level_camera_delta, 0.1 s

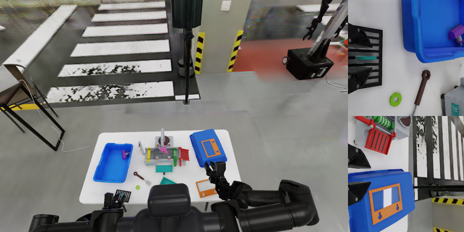R 209 1068 464, -14 54 83, 99 6 12, 22. L -401 1281 321, 11 71 70, 99 -1 -15, 33. Camera 1304, -2 77 64, 100 2 0

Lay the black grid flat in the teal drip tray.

R500500500500500500499 L500500501499500501467
